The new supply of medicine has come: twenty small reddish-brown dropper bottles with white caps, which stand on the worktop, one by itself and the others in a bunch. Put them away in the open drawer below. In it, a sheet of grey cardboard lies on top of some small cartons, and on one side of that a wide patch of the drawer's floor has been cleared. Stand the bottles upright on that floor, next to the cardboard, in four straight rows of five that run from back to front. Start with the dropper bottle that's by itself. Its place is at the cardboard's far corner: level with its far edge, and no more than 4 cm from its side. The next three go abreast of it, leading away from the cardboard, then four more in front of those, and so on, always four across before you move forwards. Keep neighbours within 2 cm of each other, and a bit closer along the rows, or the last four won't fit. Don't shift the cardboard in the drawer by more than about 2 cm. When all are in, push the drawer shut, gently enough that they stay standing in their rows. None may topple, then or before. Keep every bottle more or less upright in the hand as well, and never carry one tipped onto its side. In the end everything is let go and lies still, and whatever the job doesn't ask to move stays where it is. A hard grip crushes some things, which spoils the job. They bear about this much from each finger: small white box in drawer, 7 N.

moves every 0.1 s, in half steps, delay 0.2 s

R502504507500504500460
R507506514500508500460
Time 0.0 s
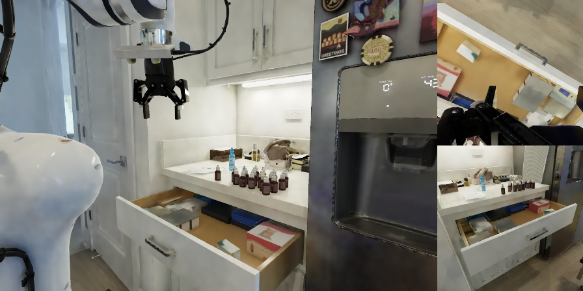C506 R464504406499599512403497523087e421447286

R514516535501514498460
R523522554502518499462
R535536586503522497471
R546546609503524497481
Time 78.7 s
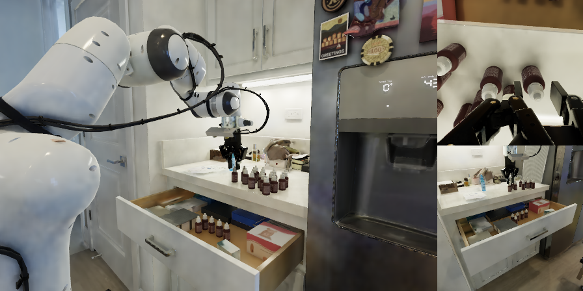C506 R519555490507600506424501565036e459468381

R506510516
R506510516
R507510514
R505508512
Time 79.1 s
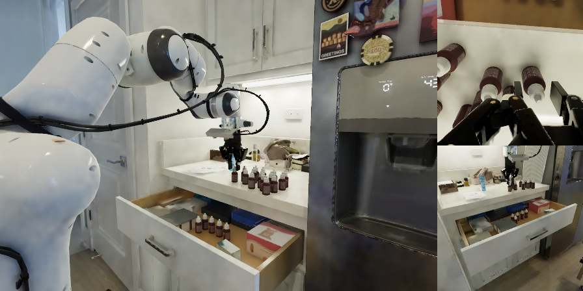C506 R520556491507599507424501565036e460469382

R503502511
R504498509
R502496507
R501496502
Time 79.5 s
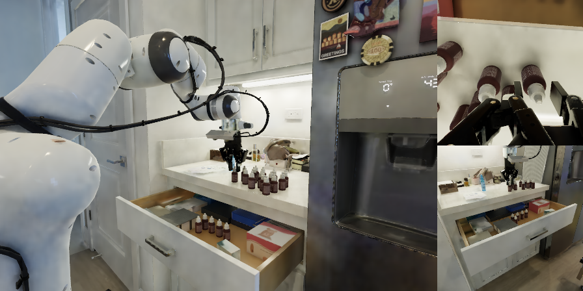C506 R520557492508599507424501565036e460469382

hold
R499500496
R497500495
R497500495
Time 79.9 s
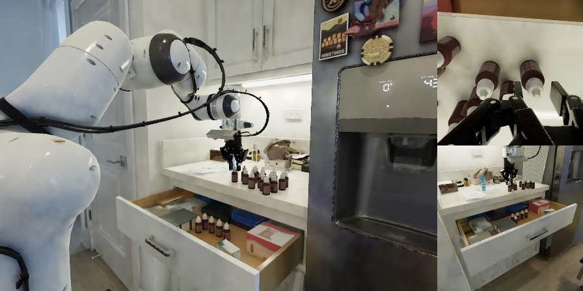C506 R520557493508599508424501566036e460470383

R497500495
R497500495
R498500493
R499500496
R499500496
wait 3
R501498498501500502464
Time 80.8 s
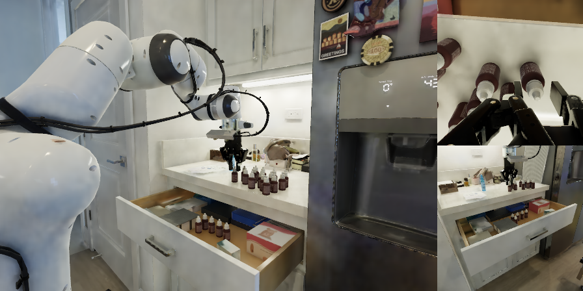C506 R520557492508599507424501566036e460470383

R500498500501500502464
R500498500500500500467
R498498499500500500477
R498498499500500500481
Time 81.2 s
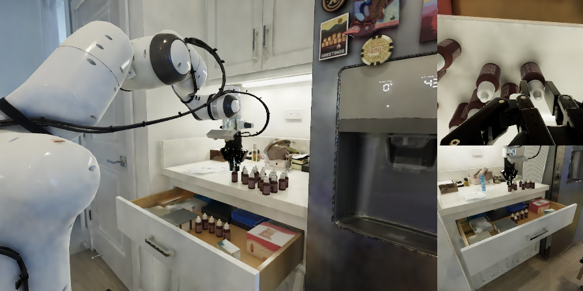C506 R520557492507599508425500566019e460470383

R498498499500500500481
R498498499500500500481
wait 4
R500496500
R500492500
R500480500
R501468498
R490454491
R482444483
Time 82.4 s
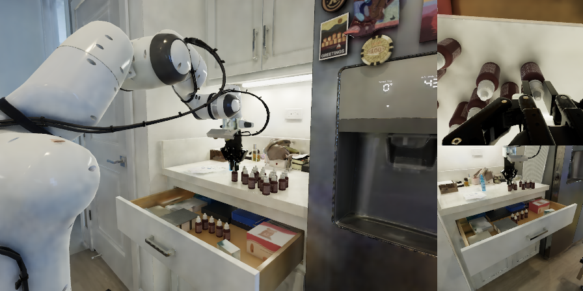C506 R520555493507599508425500566019e460469382

R452456456
R425470433
R392506401498504499490
R373530379
